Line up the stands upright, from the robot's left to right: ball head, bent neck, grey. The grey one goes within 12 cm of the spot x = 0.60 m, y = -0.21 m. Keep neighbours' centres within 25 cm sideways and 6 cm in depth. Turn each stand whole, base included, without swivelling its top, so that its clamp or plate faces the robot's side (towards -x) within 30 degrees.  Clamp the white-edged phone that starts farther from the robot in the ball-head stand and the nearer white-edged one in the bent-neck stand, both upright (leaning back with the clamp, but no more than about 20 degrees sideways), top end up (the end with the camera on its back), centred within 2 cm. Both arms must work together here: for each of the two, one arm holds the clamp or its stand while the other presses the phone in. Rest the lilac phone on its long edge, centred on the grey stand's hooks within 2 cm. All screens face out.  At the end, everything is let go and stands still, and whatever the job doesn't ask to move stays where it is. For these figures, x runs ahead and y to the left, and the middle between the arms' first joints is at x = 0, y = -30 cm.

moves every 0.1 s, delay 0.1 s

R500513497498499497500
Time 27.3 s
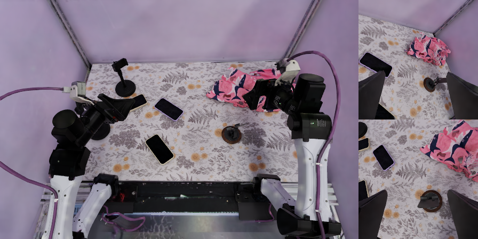C560 R558654362465540585594520529087 L447646354547501588572442463086

R500526494495499495500
R500539490493498492500
R500543488493498489500
R500540488494497489500
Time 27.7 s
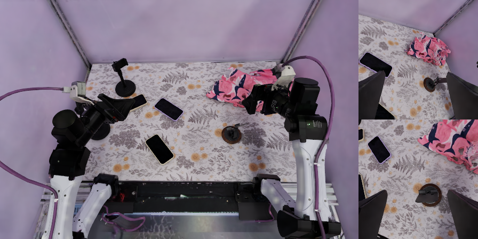C560 R558663361466546582594519528087 L447646354547501588572442463086

R501540489495498488500
R502541490495498488500
R502542490495498488500
R502539492495498488500
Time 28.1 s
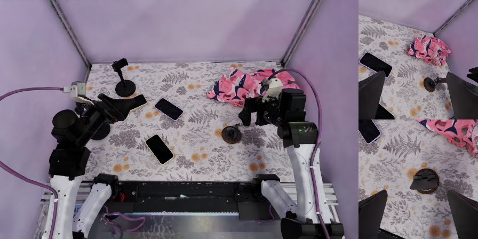C560 R557677356469557576595513530087 L447646354547501588572442463086

R503534494496498488500
R503529496498498490500
R503523497499499491500
R503513500501499493500
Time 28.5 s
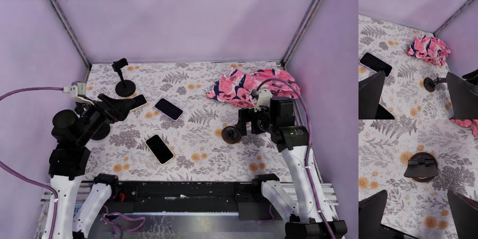C560 R557690352472566570595507531087 L447646354547501588572442463086

R501507502502499494500
R501506503503499495500
R501508503502499496500
R501507503502499496500
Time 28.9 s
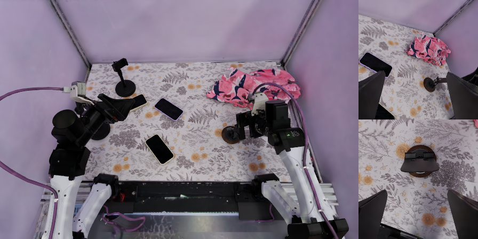C560 R558695351475569567595503532087 L447646354547501588572442463086

R500504504503499497500
R499504503503498497500
R499504503503498497500
R499502503503498497500
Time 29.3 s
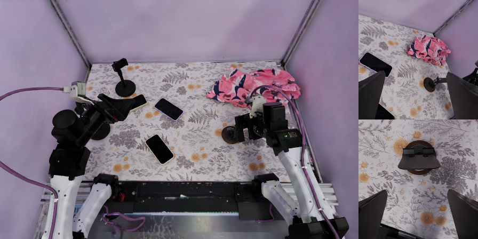C560 R558698350476571566595502532087 L447646354547501588572442463086

R499499504503499498500
R499497505503499498500
R500497505504499499500
R499496505504499499500
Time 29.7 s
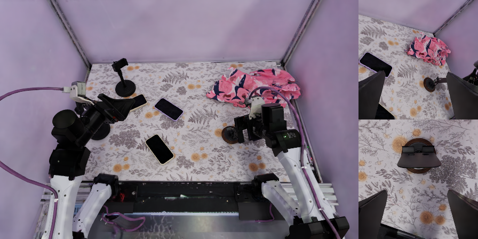C560 R558699349477572566595501532087 L447646354547501588572442463086

R499496505503499499500
R499496505503499499500
R500497504
R500497503
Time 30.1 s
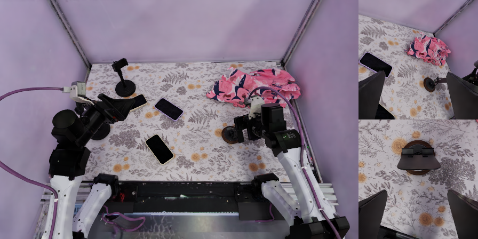C560 R558699350477571567594499533087 L447646354547501588572442463086

hold
hold
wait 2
R498507505
R496513511
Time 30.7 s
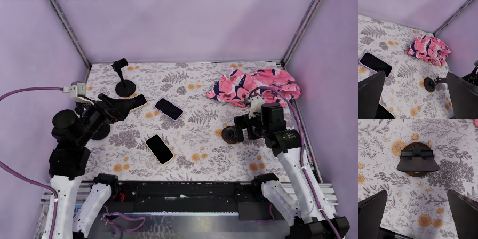C560 R558699351477570568594499533087 L447646354547501588572442463086

R495522517
R494526518
R495520516500502501500
R495515515
